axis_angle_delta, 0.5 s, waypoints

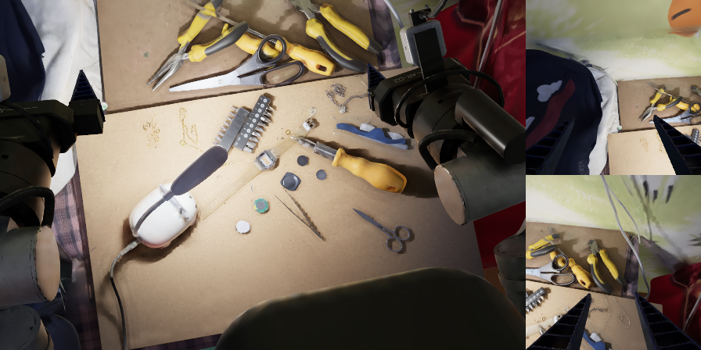R 415 -212 112, 74 14 -66, 15 -99 -4, 57. L 438 222 242, 81 -11 -58, -12 -99 2, 103. Camera 157 16 1033, 15 -3 -99, -20 -98 0

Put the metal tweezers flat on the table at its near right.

right position: -11.7 9.6 -3.5; rotation: -0.06 0.96 0.28 33.7; gripper: 2.8
